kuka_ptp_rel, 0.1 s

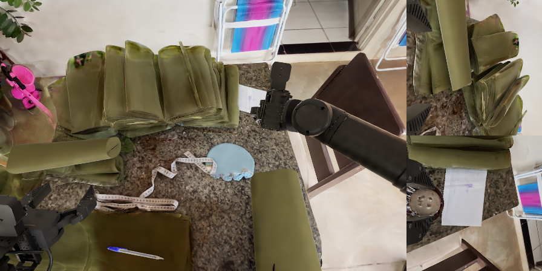R joints -80 -58 93 -91 -125 20 -52, 604 -336 92, 53 -15 -83, -27 -96 0, 45. L joints 29 16 19 -161 32 70 6, 384 241 142, 83 -10 -55, -13 -99 -2, 108. Camera 159 -82 754, 49 -5 -87, -8 -100 1

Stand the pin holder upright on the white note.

R: PTP_REL {A1 -0.72, A2 1.89, A3 0.22, A4 4.31, A5 1.24, A6 2.11, A7 3.24}
R: GRIP(0.0)
